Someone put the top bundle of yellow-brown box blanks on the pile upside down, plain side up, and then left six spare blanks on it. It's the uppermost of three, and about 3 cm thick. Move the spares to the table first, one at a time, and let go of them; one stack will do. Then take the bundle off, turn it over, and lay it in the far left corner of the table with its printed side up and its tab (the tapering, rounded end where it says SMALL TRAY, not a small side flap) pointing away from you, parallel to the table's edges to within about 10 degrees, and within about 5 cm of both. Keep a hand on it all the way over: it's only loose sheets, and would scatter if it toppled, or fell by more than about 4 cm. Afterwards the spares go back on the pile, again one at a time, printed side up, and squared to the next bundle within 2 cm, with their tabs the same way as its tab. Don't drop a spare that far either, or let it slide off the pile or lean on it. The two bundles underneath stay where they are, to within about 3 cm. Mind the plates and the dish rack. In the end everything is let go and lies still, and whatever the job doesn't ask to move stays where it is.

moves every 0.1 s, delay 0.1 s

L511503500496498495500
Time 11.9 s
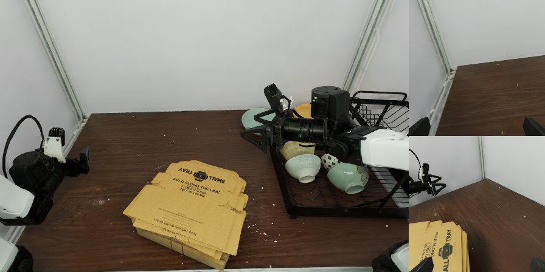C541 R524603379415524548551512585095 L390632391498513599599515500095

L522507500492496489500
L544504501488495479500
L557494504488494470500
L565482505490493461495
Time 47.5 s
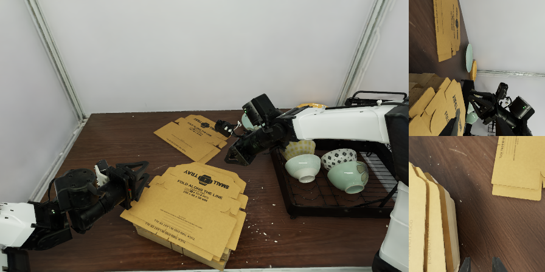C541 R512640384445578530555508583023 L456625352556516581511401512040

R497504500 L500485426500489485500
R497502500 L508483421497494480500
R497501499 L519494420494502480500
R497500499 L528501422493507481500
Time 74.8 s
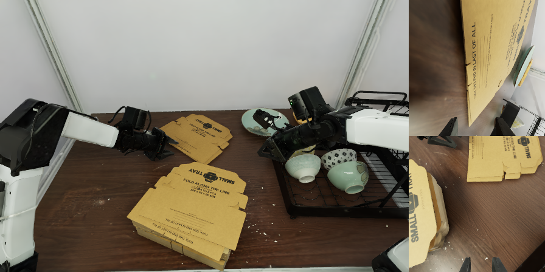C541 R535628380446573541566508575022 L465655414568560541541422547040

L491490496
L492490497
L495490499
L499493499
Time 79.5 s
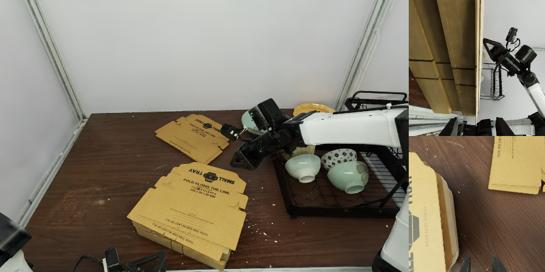C541 R516641382446578531557507582022 L470641310561508579504400507040

L499503501
L500502500
hold
hold
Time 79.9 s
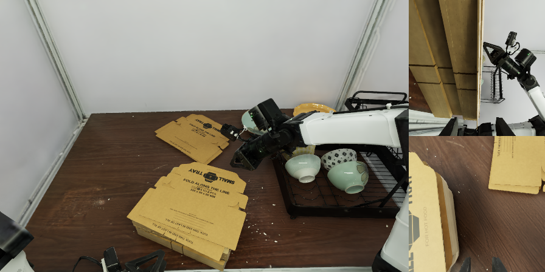C541 R516641382446578531557507582022 L469642310560508580505400506040

hold
L501499499
L502499499
L502499499
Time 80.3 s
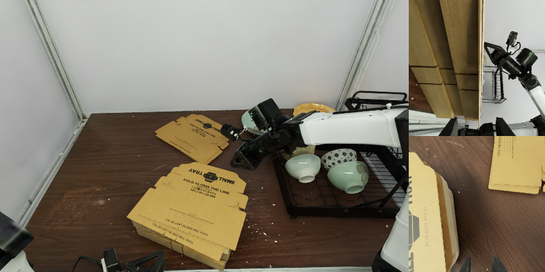C541 R516641382446578531557507582022 L469642310560508580506400506040

L502498499
L502499499
R494499495500498500500 L502499499
R489499490500496500500 L502499499
R484499485500494500500 L502499499
R483499484500494501500 L502499499
R484499484500494500500 L501499499
R485499484500494500500 L501499499
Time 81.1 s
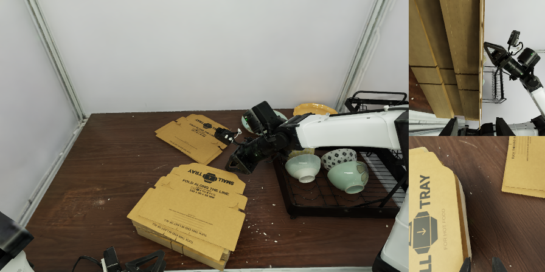C541 R511641377444578527551507586022 L469642310560508580506400506040

R485499484500494500500 L501499499
R485499483500494500500 L501499499
R485499483500494501500 L501499499
R485499483500494500500 L501499499
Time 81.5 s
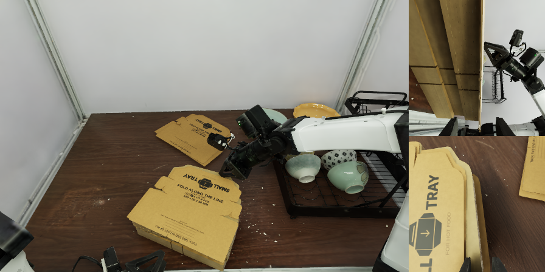C541 R506641371442578524546507589022 L469642310560508580506400506040

R486499482500494500500 L501499499
R485499481500493500500
R486499481500493500500
R487500481500494500500
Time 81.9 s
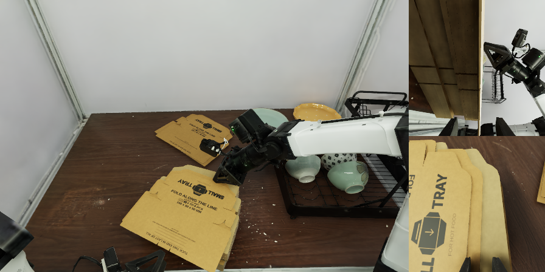C541 R501641365441578520540507591022 L469642310560508580505400506040

R491499488500496501500
R495499493
hold
hold
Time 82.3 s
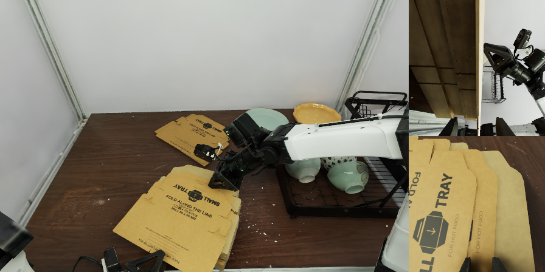C541 R499641362440578518537507593022 L469642310560508580505400506040

hold
R495490505502499503500 L501495500500501499493
R490481509505499506500 L501491500500501499493
R490478509505499506500 L501486501500500500480
R491477508504500506500 L500482502501500500484
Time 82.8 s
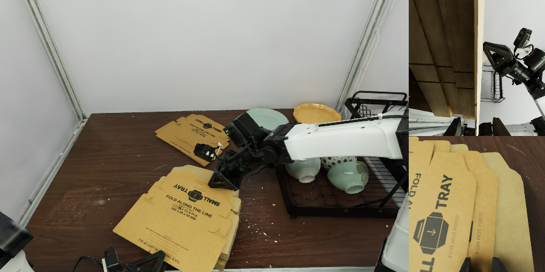C541 R498640363439577519537506593022 L470641310561508579503400507029

R502475517503502505500 L499482502502500502472
R512472525503504504500 L499485503503500504481
R531469535502510504500 L499486503504500506492
R548467542501515503500 L499484503504499506500
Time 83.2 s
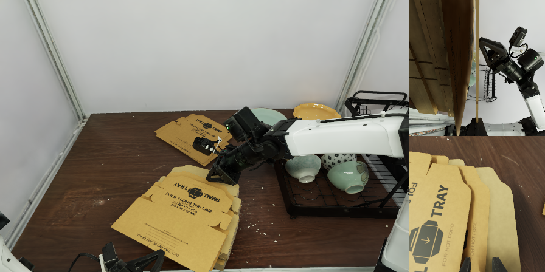C541 R499636368438575522540506591022 L470634310561506579499400508001

R564472534501518503500 L505480508505503507500
R571475524501519504500 L511477513505506508500
R571484512500517503500 L517476532504510507500
R570494506499516502500 L522476545504513506500
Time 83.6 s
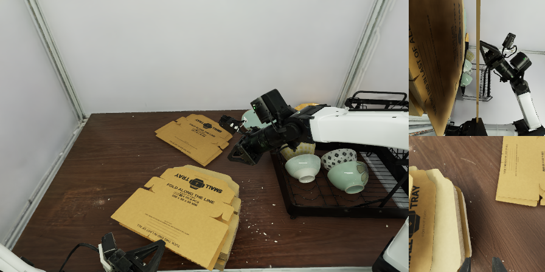C541 R519629379442573536557505582022 L472626314563505578499400508001

R555499504498512501500 L522484558504515505500
R544501501498508501500 L523494561504518506500
R525500498498503501500 L520506564503517508500
R513500495 L517509566501515508500
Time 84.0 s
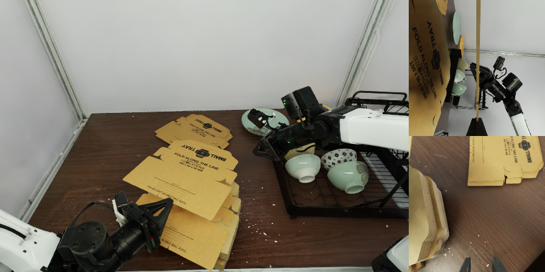C541 R534628382447573543568506573022 L474622339565505576500400507001

R506500493 L516514567499514508500
R504500493 L516518568496514509500
R505500494 L513518570494514509500
R505500494 L511517571492514509500
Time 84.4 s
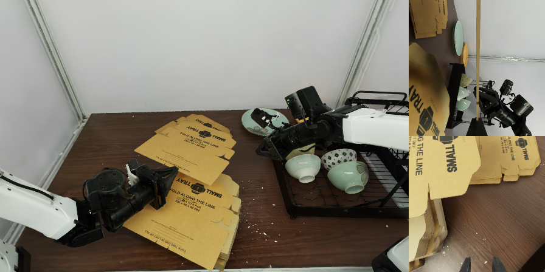C541 R534629381446573542567507574022 L474625365566512574506401510001

R505499495 L509510572493513507500
R504498497 L508506574494513505500
R502499499 L506497578500510501500
L504488584506507498500
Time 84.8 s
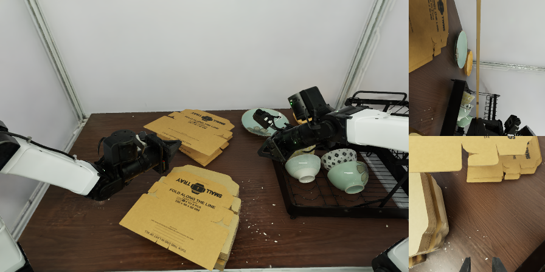C541 R535628380445573541566507574022 L474624393569517570509401515002

R500502500 L505513567505506499500
L507540548503506501500
L508563520498506503500
L509569505497506504500
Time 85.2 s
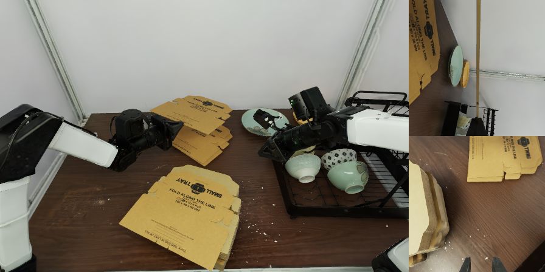C541 R536628380445573541566508575022 L475634412571518568509402516002

L506550499498505503500
L505532499501503501500
L504511501504502500500
L503501502505502499500
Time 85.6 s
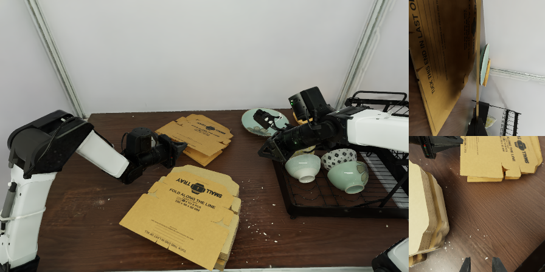C541 R536628380445573541566508575022 L476650411572525565513403522002

L503499501504502500500
L503499501504502500500
L503499501504502500500
L503499501504502500500
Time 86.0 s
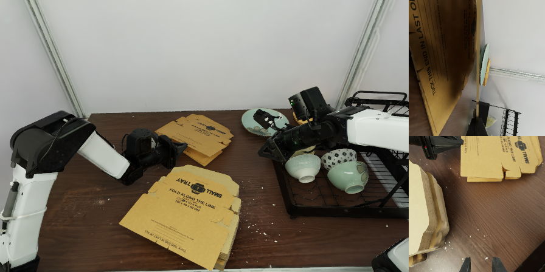C541 R536628380445573541566508575022 L476650411572524565513403521002

L502498501503501500500
L502497501
L501496501
L501497501
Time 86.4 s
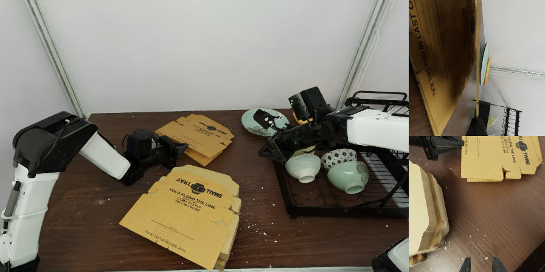C541 R536628380445573541566508575022 L476650411573523565514403519002

hold
hold
hold
hold
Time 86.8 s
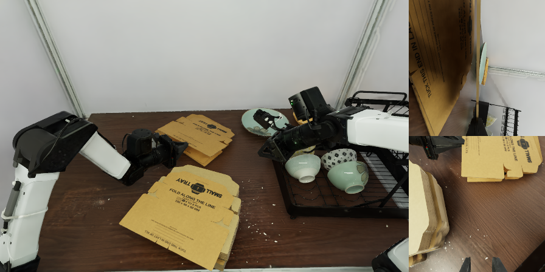C541 R536628380446573541566508575022 L476649412573522565514403518002

L500506500501501499500
L500511500502501498500
L500513500
L499511500
L498505500
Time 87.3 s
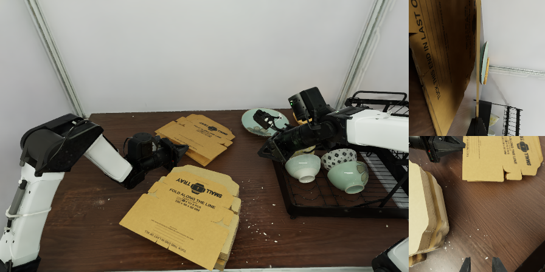C541 R536628380446573541566508575022 L477653412574520565513402516001

L498504499
L498504500492500505518
L498504501483500511518
L499507502476500516531
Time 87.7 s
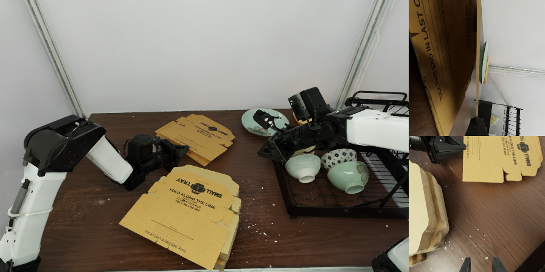C541 R536628380446573541566508575022 L477656412573525563515403520018

L500501503473500518517
L499499501473500518517
L496508496472499519507
L490515487473499518500
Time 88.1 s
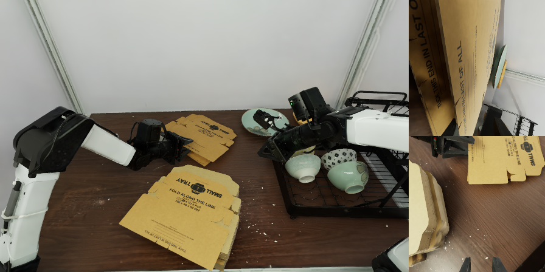C541 R536628380446573541566508575022 L480654416569546556527412538040

L485517480476499517500
L482512477482499513500
L482504477488499509500
L483492478495499504500
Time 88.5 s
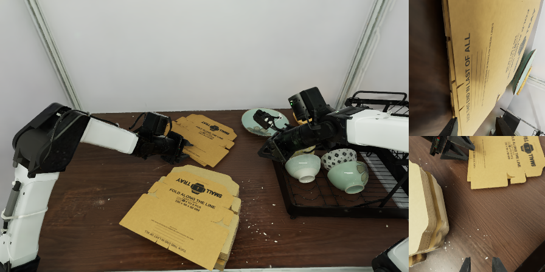C541 R536628380446573541566508575022 L478660413562564546538425554040

L484483478501499501500
L482477476504499498500
L483472478507499496500
L488474486506499496500
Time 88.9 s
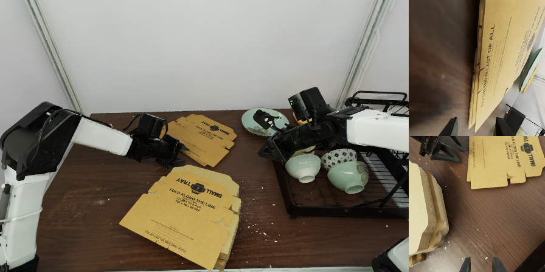C541 R536628380446573541566508575022 L474658406562563546538424553040

L492477493505499497500
L495482499504499499500
L494490497
L493492496
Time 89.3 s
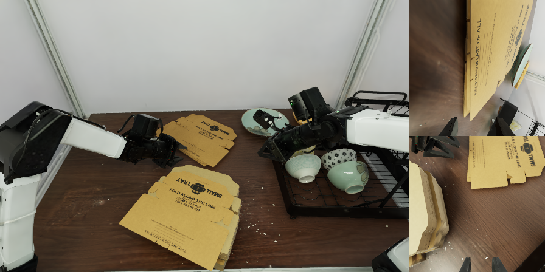C541 R536628380446573541566508575022 L473654406564560548536421550040

L493492496
L494492496
L495494497
L496499499
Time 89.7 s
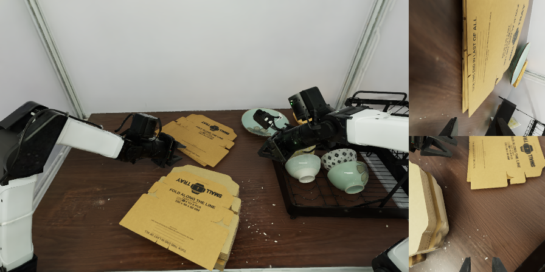C541 R536628380446573541566507575022 L473651405565558549535420549040

L497504499
L497507499
L497507499
L497506499
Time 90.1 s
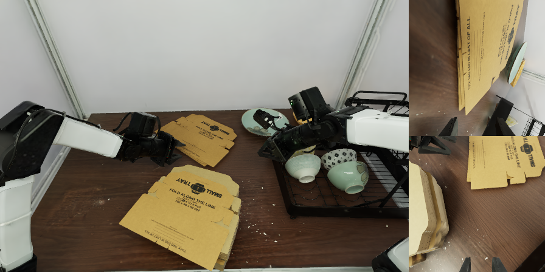C541 R536628380446573541566507575022 L473650405564558550535420548040

L498506499
L499505499
L500504500
L500503500
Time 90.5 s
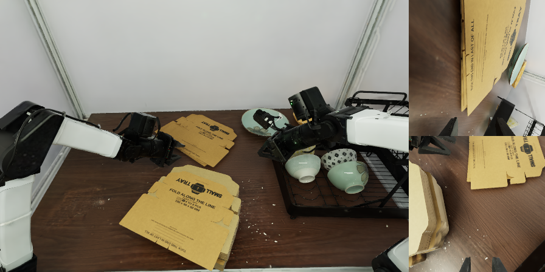C541 R536628380446573541566507575022 L472651405564559549536421549040

L500503500
L501502500
L501502500
L501502500
L501502500
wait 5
L497487497
L493473493500500499500
L488440493507498494500
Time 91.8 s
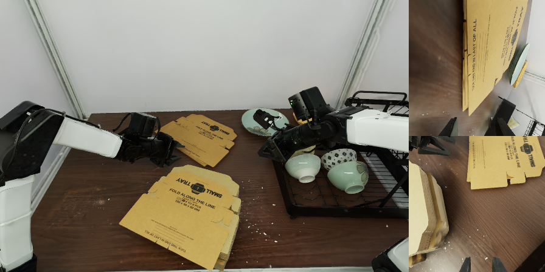C541 R536628380446573541566507575022 L471652404563561548537422551040

L485405495516496489500
L484383482527492483500
L485379469534489478500
L488418444530488480500
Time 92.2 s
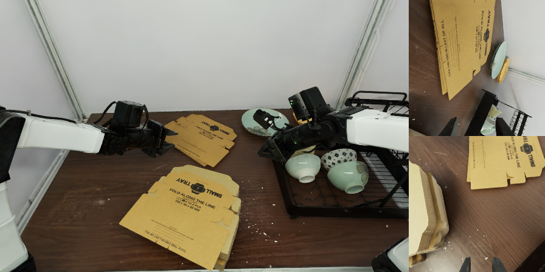C541 R536628380446573541566507575022 L465627399565545561526411538040

L494451429526489482500
L496477420521489484500
L491487421518487485500
L487492424514485488500
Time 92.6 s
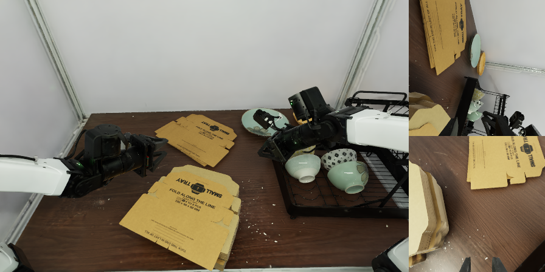C541 R536628380446573541566507575022 L465625372565529570518404522040

L484497426511484491500
L486494426508485491500
L486493427506486491500
L495478423502491483500
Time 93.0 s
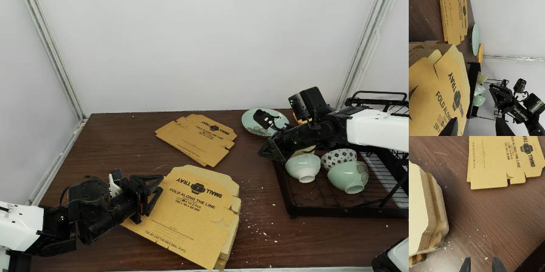C541 R536628380446573541566507575022 L465628343564521574516402514040

L503466418498495474500
L512476415494503473500
L520488416492509475500
L516520446495506487500
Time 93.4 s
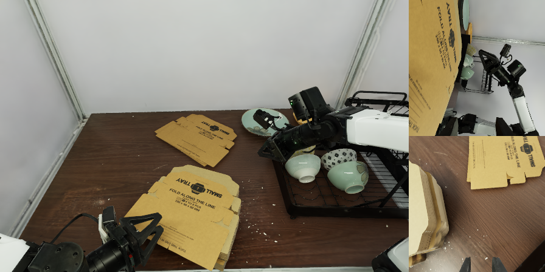C541 R536628380446573541566507575022 L471624313574510566502401513040

L510540473498502496500
L501544497500497502500
L494543506502496506500
L492523507501496502500
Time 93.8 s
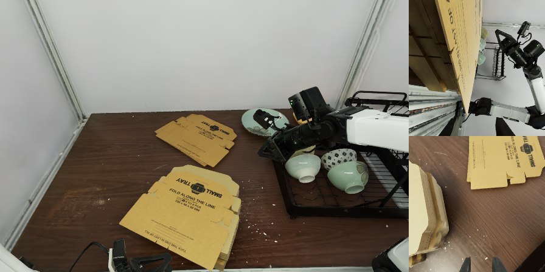C541 R536628380446573541566507575022 L474641306576515564511401510040

L494507508499496498500
L495497514498494496500
L494495519498492496500
L492497523499491497500
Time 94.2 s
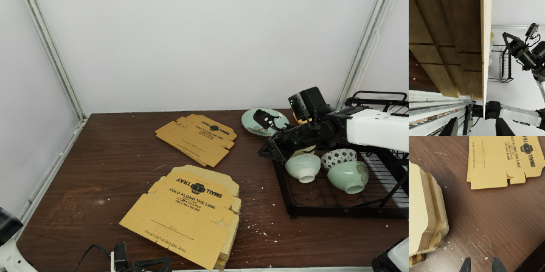C541 R536628380446573541566507575022 L473643309573515566512401509040

L492497523499491497500
L492497521499491497500
L492498520499492498500
L493498515499494498500
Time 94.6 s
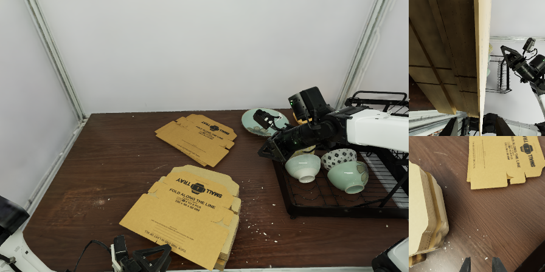C541 R536628380446573541566507575022 L472643315568515572510401511040

L493498511499495498500
L495498507499497498500
L495498504499498498500
L495498504
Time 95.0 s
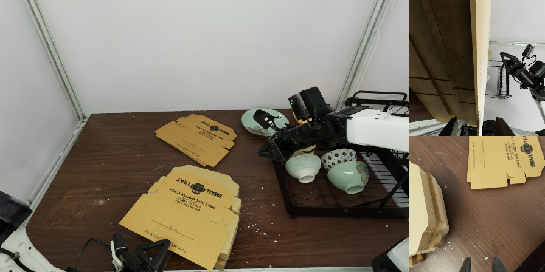C541 R536628380446573541566507575022 L471643317566515573510401511040

L495498503
L496498503
L496498503
L497498502
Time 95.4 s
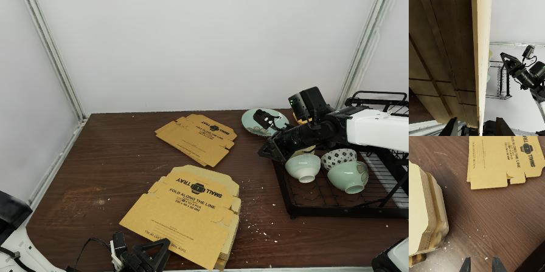C541 R536628380446573541566507575022 L471643317566515574510401511040

L498497501
L499497501
L499497500
L499498500
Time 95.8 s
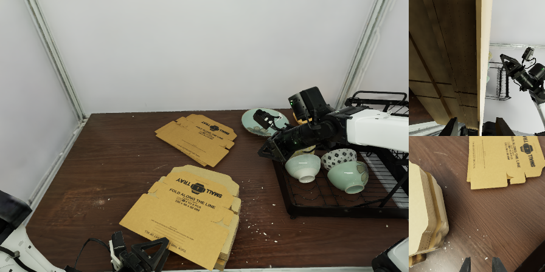C541 R536628380446573541566507575022 L470643318566514574508401512040

hold
hold
hold
hold
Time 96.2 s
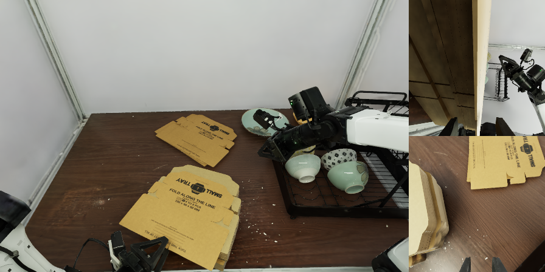C541 R536628380446573541566507575022 L470643318565514574508401512040

L501496500501500500493
L501492500501500500493
L501487500502500500480
L501484501504500500484
L501486501505500502472
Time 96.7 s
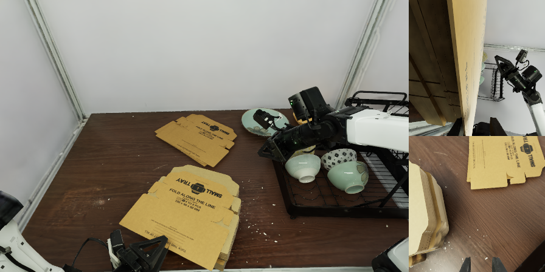C541 R536628380446573541566507575022 L470638318566511575502401513019

L501488501506500504481
L501484500507500503492
L501481500507500502500
L508478505506505503500
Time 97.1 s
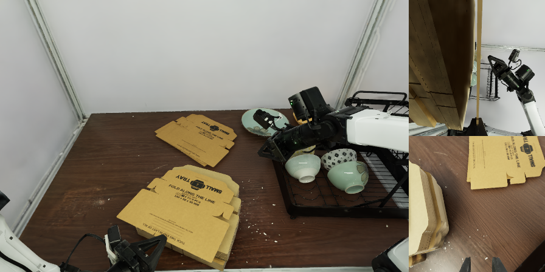C541 R536628380446573541566507575022 L470634318565508576503400508001

L516474511504509505500
L521471531503513503500
L526473545503517503500
L526486558503519505500
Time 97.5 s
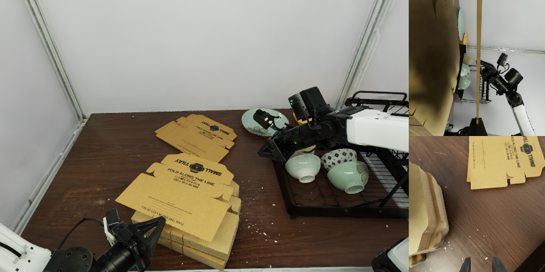C541 R536628380446573541566507574022 L470624330565504576498400507001

L528496561503522506500
L526507563500522508500
L525515565497521509500
L522520567494520510500
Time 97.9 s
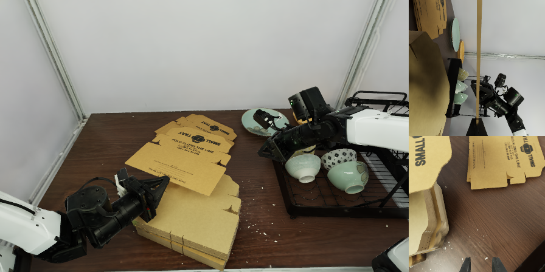C541 R536628380446573541566507574022 L470624357568507573503400507001

L518519569492520510500
L514513573491520508500
L512509575491519506500
L510495582498517502500
